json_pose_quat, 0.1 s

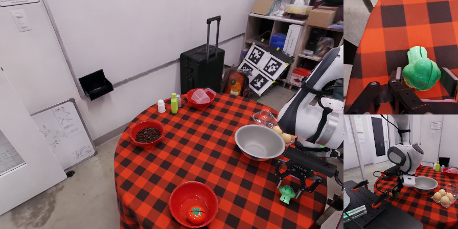R 335 -52 29, -4 44 -90, 99 11 1, 53. Camera 292 495 709, 60 -51 -62, -68 -74 -5
{"arm": {"position": [0.335, -0.052, 0.029], "rotation": [0.165, -0.648, -0.728, -0.152], "gripper": 0.053}}

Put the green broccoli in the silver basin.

{"arm": {"position": [0.342, -0.063, 0.065], "rotation": [0.170, -0.648, -0.726, -0.152], "gripper": 0.013}}
